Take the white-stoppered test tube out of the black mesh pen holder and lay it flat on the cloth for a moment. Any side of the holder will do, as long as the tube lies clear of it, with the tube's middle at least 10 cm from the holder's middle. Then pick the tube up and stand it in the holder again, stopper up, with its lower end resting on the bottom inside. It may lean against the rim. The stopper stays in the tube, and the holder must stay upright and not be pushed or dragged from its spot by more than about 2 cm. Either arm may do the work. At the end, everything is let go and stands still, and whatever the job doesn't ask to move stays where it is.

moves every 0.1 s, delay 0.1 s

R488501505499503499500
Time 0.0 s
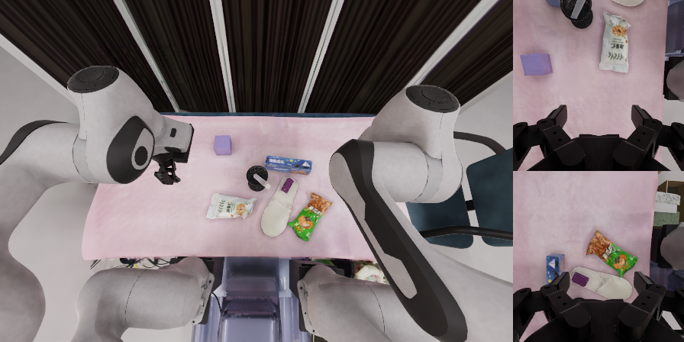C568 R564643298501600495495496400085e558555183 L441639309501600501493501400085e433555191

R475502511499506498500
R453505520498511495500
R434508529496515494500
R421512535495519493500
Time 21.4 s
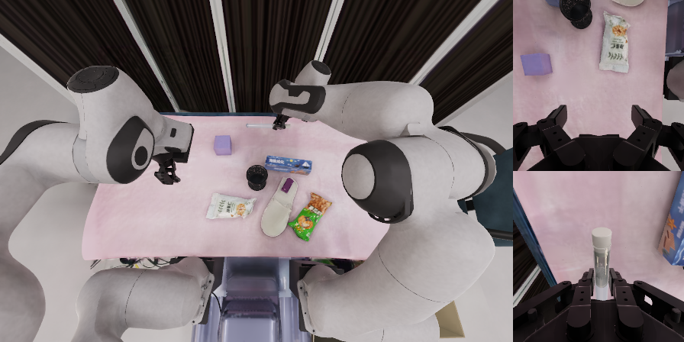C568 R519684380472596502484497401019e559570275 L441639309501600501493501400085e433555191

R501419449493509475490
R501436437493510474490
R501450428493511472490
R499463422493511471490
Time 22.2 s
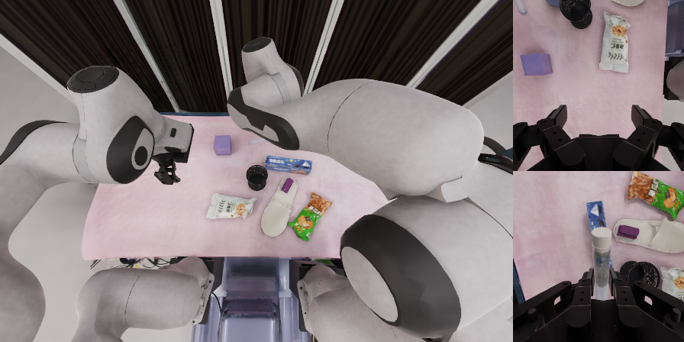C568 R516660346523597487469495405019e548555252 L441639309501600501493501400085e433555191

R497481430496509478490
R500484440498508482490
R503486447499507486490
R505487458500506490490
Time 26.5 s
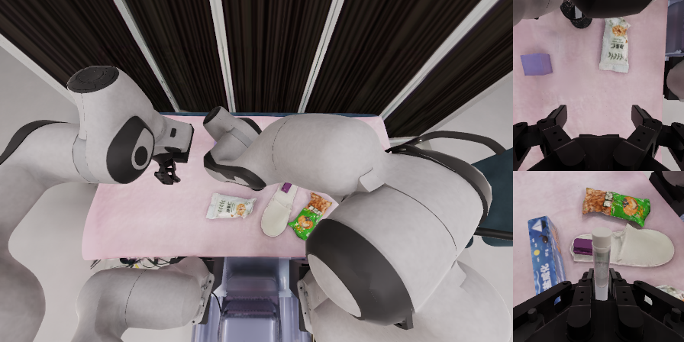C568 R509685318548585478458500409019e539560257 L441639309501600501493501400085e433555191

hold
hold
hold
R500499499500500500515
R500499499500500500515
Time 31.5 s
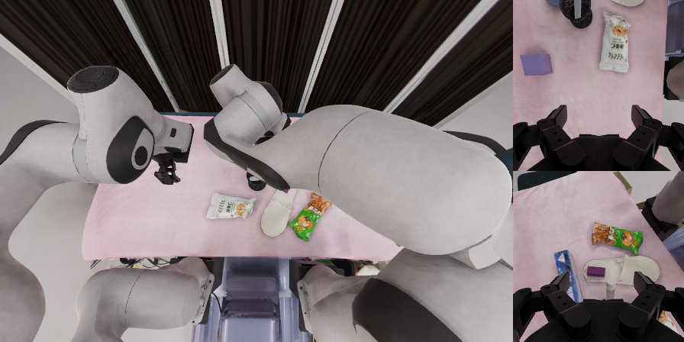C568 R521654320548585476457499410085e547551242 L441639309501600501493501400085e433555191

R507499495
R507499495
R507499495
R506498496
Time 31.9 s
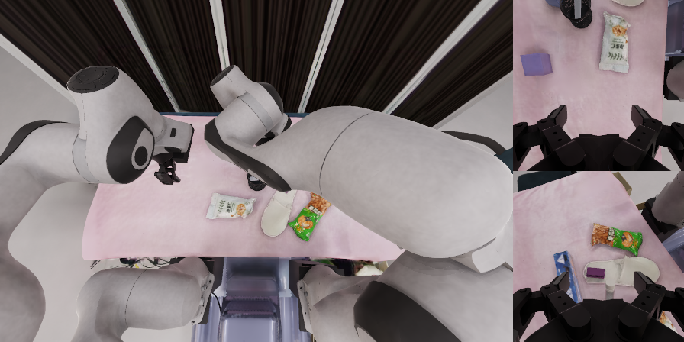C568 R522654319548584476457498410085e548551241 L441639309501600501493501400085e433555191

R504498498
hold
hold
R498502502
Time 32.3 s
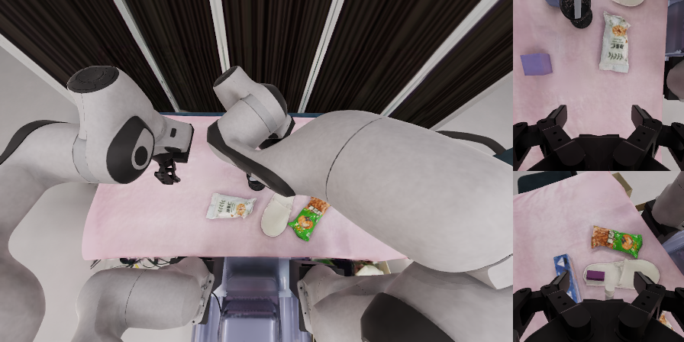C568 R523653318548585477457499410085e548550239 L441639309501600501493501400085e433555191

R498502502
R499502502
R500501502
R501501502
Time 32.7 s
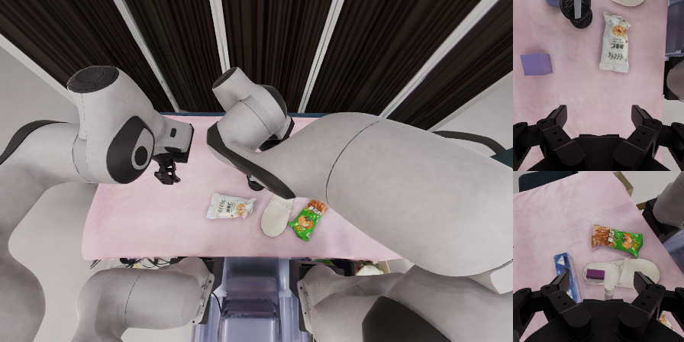C568 R523653318548585477458500409085e549550238 L441639309501600501493501400085e433555191

R501501502
R500501502
hold
hold
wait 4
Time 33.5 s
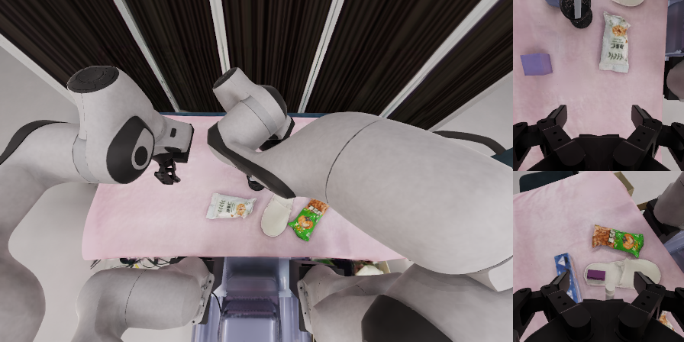C568 R523654318548585477458500409085e548550238 L441639309501600501493501400085e433555191

hold
hold
hold
hold
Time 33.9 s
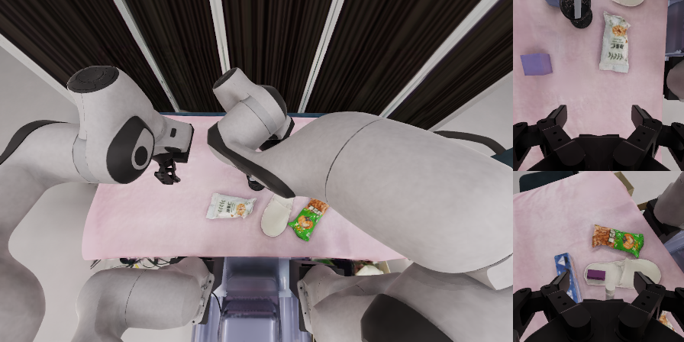C568 R523654318548585477458500409085e548550239 L441639309501600501493501400085e433555191

done
